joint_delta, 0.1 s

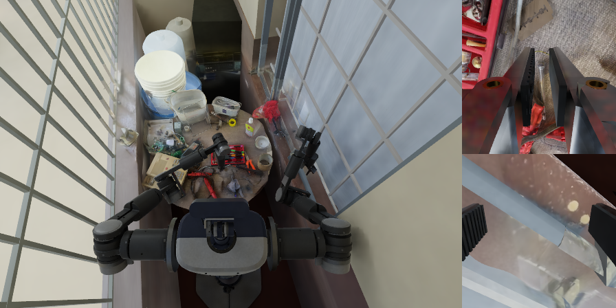R joints -56 100 109 -104 153 -130 13, 462 -428 115, 2 -3 -100, 68 74 -1, 74. L joints -136 -108 151 -65 -33 102 3, 508 36 45, 0 0 -100, -93 -37 0, 11. Camera -151 -33 1369, 50 0 -87, -1 -100 -1

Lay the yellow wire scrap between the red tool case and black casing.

L491508499509495491534497
